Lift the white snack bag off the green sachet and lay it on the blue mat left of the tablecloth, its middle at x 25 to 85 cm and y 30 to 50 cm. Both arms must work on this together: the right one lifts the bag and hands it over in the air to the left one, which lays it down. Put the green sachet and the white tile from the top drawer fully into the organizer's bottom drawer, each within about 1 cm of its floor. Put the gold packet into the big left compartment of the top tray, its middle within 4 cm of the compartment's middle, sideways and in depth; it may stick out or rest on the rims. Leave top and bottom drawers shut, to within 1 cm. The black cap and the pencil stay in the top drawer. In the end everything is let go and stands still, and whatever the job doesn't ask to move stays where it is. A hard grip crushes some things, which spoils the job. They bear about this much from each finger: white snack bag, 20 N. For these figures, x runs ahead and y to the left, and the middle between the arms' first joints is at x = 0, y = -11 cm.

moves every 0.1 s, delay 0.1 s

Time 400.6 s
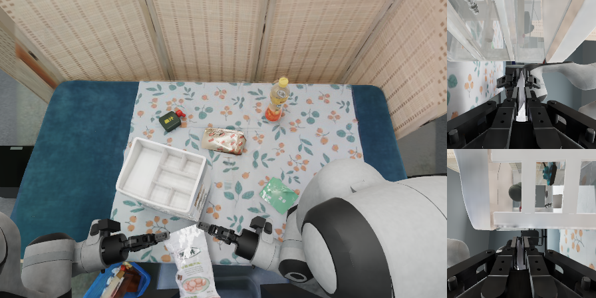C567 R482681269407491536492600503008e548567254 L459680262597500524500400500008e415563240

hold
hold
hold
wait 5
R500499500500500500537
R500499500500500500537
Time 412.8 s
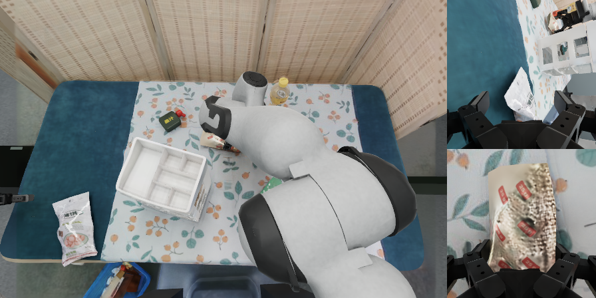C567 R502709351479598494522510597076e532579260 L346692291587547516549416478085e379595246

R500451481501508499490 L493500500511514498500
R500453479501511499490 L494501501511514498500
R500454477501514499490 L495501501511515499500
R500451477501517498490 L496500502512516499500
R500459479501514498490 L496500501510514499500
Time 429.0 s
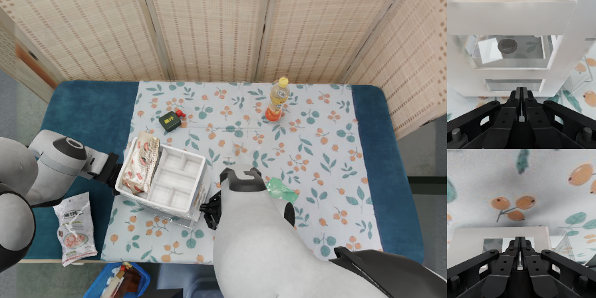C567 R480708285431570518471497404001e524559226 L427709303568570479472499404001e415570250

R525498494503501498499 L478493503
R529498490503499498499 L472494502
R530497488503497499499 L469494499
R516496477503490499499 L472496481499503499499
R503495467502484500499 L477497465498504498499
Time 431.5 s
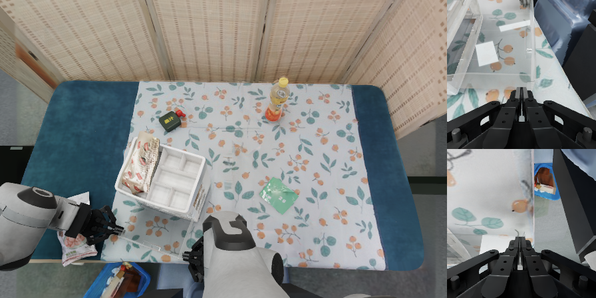C567 R470708247429570508487497401001e529554215 L414709267568571481472500404001e412560235

R546484486506489493499 L479480506
R543478488506486493499 L487477505499503499499
R537479507507486493499 L493474504498503498499
R532484524507486494499 L495472504497503499499
R530490538507486494499 L495471504497502499499
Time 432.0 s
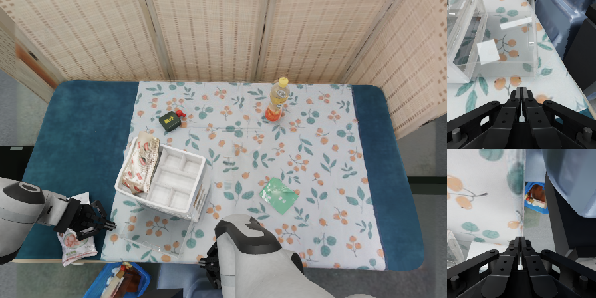C567 R484704245435576501501503400001e539550215 L408704271567572482471502404001e411559233

R530496545506487493499 L495470504497502499499
R529500548506488492499 L495469503497501499499
R527501549506488491499 L494470502496501500499
R526503550506488490499 L494470502496501500499
R527505551506488489499 L494470502496502500499
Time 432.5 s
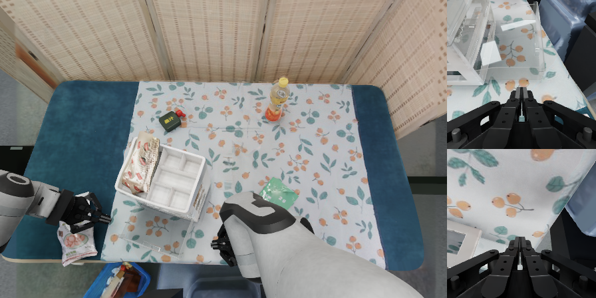C567 R493702259439579496518508402001e544549218 L406697275568572482472503404001e413557230

R528507551505488489499 L495470502496502500499
R529509552505487489499 L496476499496502500499
R529509552505487489499 L497483496496502500499
R527509549504488490499 L498488493496502500499
R520509538503491493499 L498491491496502500499
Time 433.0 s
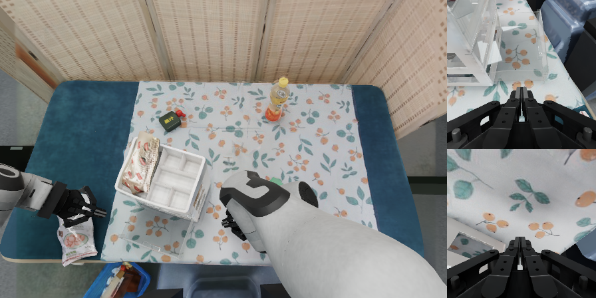C567 R501702274447585493532512406001e543550221 L405691278567572482471503404001e414556228

R516508533502492494499 L499492491496502500499
R515508529502493494499 L499492491496501500499
R514507527502493494499 L499493493497501500499
R513506526501494495499 L499494496
R511506523501494496499 L500496498
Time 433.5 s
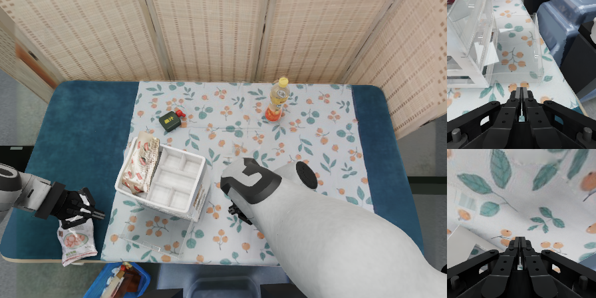C567 R506703284453588491542513410001e540552225 L405689276567571479470500405001e414556227

R510505521501495497499
R510505519501496497499
R509505518501496497499
R509505518501496497499
R509504518501496497499
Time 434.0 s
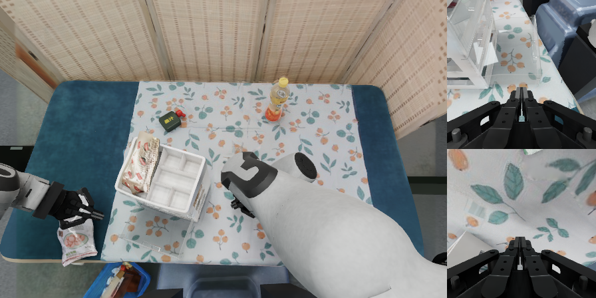C567 R508703288455589491545513412001e538553227 L405689276567571479470500405001e414555227

R508504515500496497499
R506504513500497498499
R505504511
R504504510
R504503509
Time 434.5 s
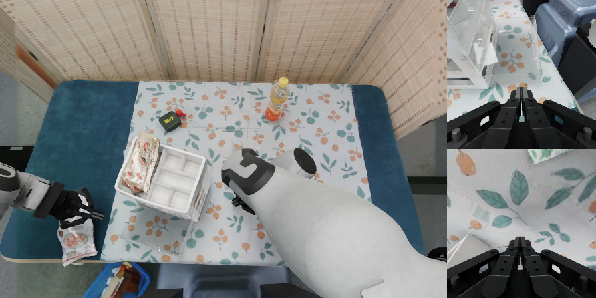C567 R509704289457590490547513413001e537554228 L405689276567571479470500405001e414555227

R504503509
R504503508
R503503506
R501502503
hold
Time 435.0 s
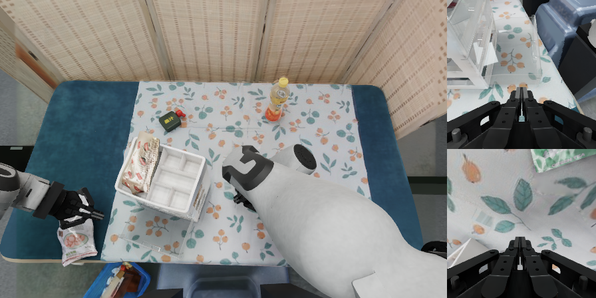C567 R510704292458590490548512413001e536555229 L405689276567571479470500405001e414555227

R498500499
R498499498
R499499499
hold
hold
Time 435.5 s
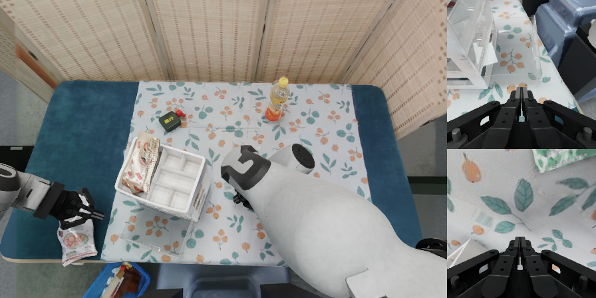C567 R510705292458590489549512413001e536555229 L405689276567571478470500405001e414555227

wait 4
R505502509502497498540
R511506518503493496540
R516509527504489495540
R520513533504487493540
R521517535504486493540
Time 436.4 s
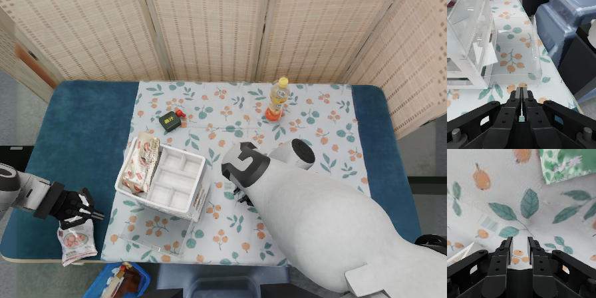C567 R513705297462592490554513417029e534557232 L405689276567571478470500405001e414555227

R520519535503486493540
R520520535503485493540
R520520536503485493534
R519520536503485493526
R519519536503485493517
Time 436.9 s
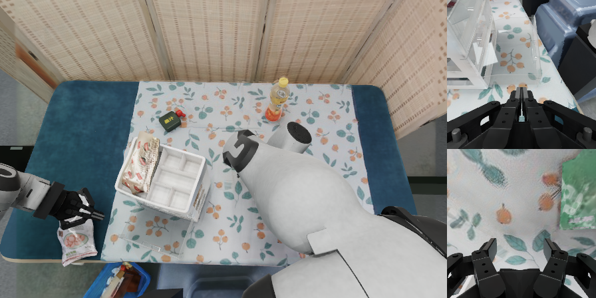C567 R519709308470595489566512426067e530561238 L405689276567571478470500405001e414555227

R515518524502488494509
R512517513501492496500
R511515501500495498500
R511513495500496499500
R512509493
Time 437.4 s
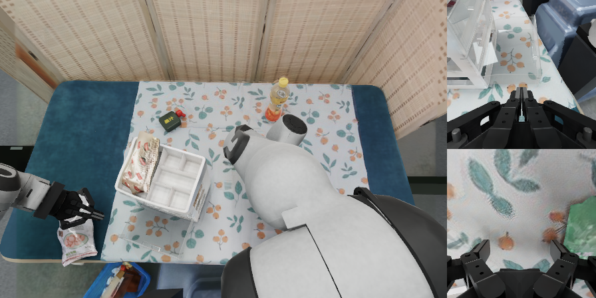C567 R524714314477596488574509433080e526567244 L405689276567571479470500405001e414555227

R513505492
R516503489501499501500
R519503485
R522502481502500500500
R523501479
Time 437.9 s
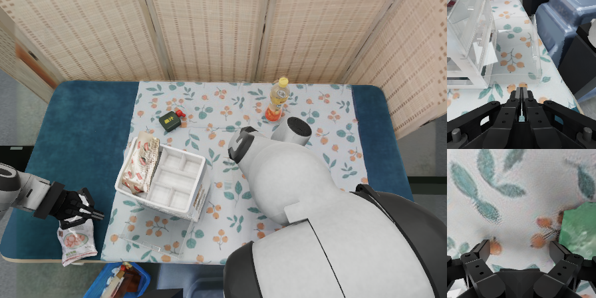C567 R528716311477596487574509434080e527567245 L405689276567571479470500405001e414555227

R521499480502501501500
R519498481
R520497482
R520497481502501501500
R521498480502501501500
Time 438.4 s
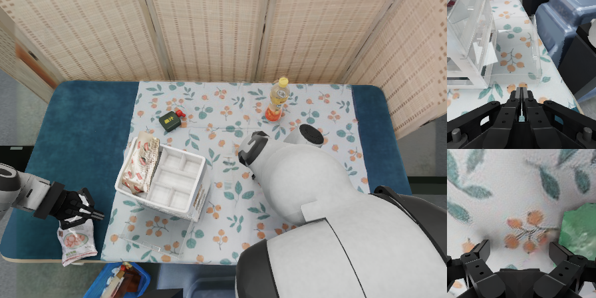C567 R535716306476596486573508433080e530565244 L405689276567571479470500405001e414555227

R522498479501501502500
R521498480
R520498481
R519498480501500502500
R519498480
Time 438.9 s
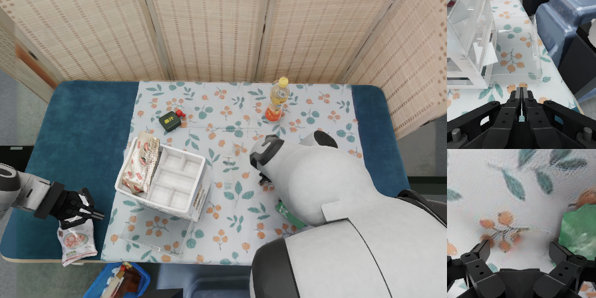C567 R541716300474595485572509431080e534563243 L405689276567571479470500405001e414555227

R520498479500500502500
R521498478
R521498477500500502500
R521498476500500502500
R520498477500500502500
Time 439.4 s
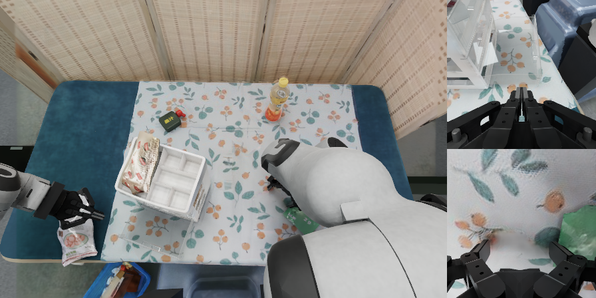C567 R548716295473595484571509430080e537562243 L405689276567571479470500405001e414555227

R518498478499499503500
R518498478
R518498477499499503500
R518497476499499503500
R519497475499499503500
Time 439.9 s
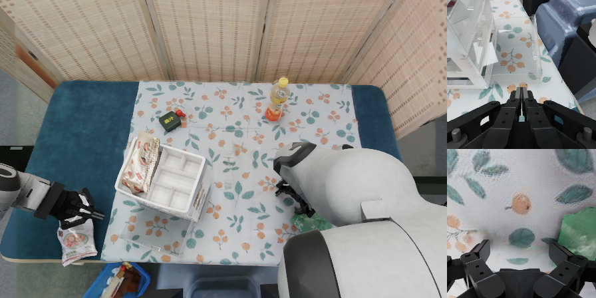C567 R555716289470594483570509429080e541560243 L405689276567571479470500405001e414555227

R517497476499499503500
R516497477499499503500
R516497477499499503500
R516497476499499503500
R516497476499499503500
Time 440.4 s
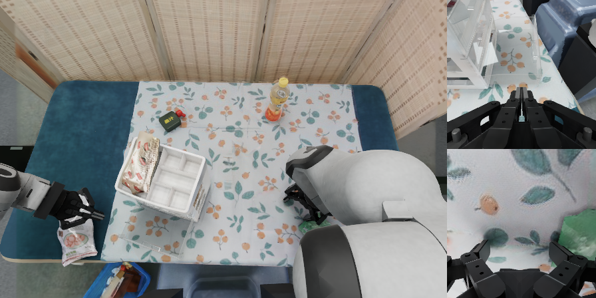C567 R561716284469593482569509428080e544559242 L405689276567571479470500405001e414555227

R514498477499499503500
R512498480499499503500
R508498484
R507498486
R506498486
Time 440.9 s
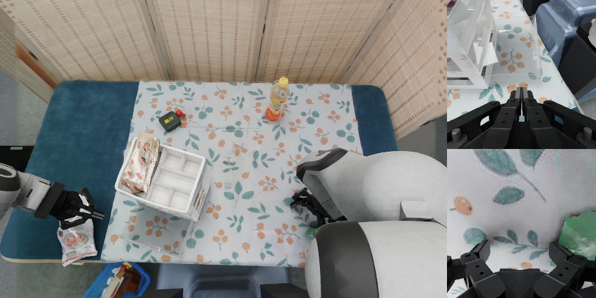C567 R565716279467592481568509427080e547559242 L405689276567571479470500405001e414555227

R507498486
R508498485500499502500
R508498485
R506498487
R504498489
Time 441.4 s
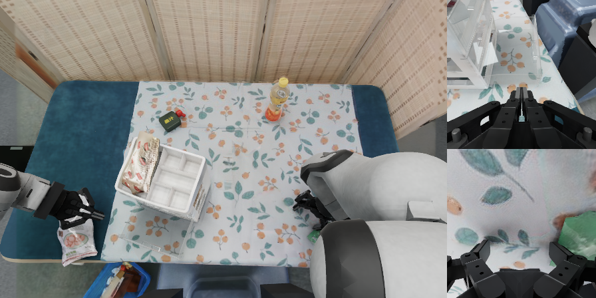C567 R567716277466592480567509427080e548558242 L405689276567571479470500405001e414555227

R502498491
R501498492
R500498493
R500499495
R499499498
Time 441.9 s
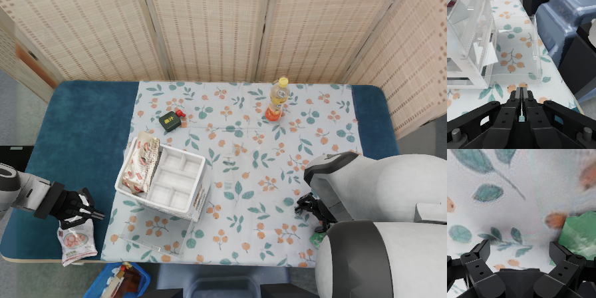C567 R568715275465592480568510427080e549558241 L405689276567571479470500405001e414555227

hold
hold
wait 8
R504501495499500501500
R509501490
R514501485498501501500
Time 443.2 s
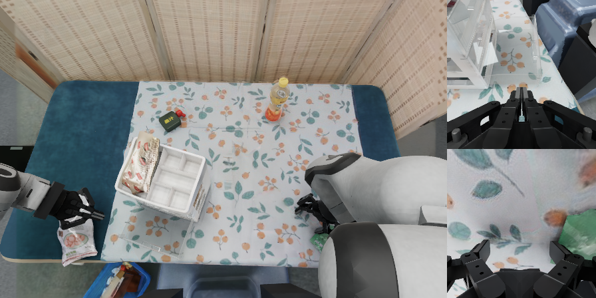C567 R568715274465591480568511428080e549557241 L405689276567571479470500405001e414555227

R519501482
R522501480499502500500
R523501480
R524501480
R523501480
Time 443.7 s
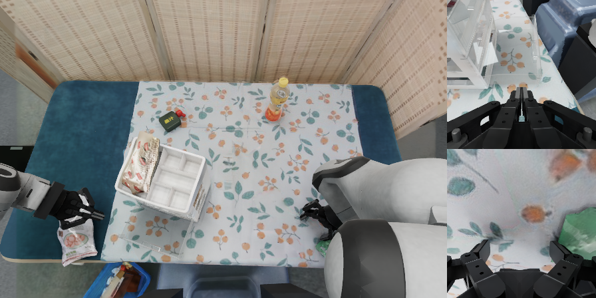C567 R573715268464591478567509426080e551557241 L405689276567571479470500405001e414555227

R519500486
R514500492
R506494502
R499488510
R501470508508503501460
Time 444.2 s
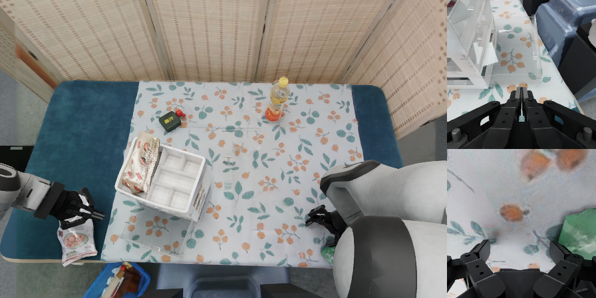C567 R576714265463590477568509427080e555556237 L405689276567571479470500405001e414555227

R503454506513506503460
R514459496514508506463
R519470490515510509472
R526482485513510511481
R524491488509507507490
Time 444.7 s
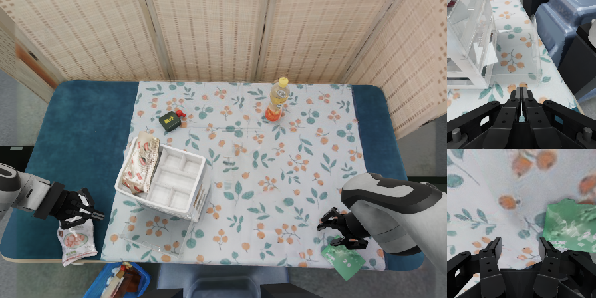C567 R581704262457589488563520424041e567550221 L405689276567571479470500405001e414555227

R530496485506505506500
R534498483505503506500
R541498479506504507500
R538499485504503504500
R539499480509505504500
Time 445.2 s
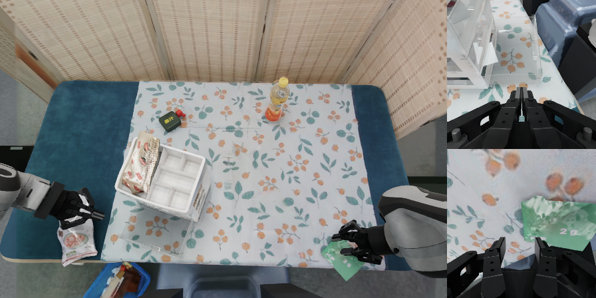C567 R590703254447585496556531423040e571550219 L405689276567571479470500405001e414555227

R537500476514506504500
R530500479514506503500
R527500475517508503500
R522499476521509502500
R516499474524509501500
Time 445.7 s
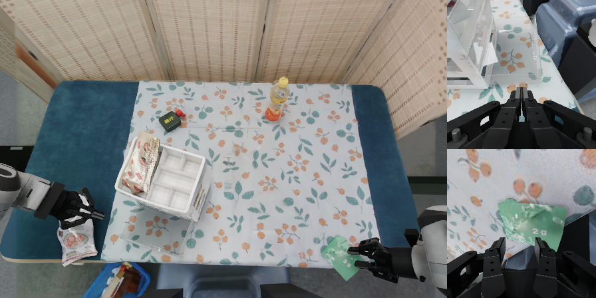C567 R598702247442581511549545425040e574551221 L405689276567571479470500405001e414555227

R512500472526510501500
R508500472526511500500e521508508
R507501472526511500500
R507503479518508498500
R507504480516507498500
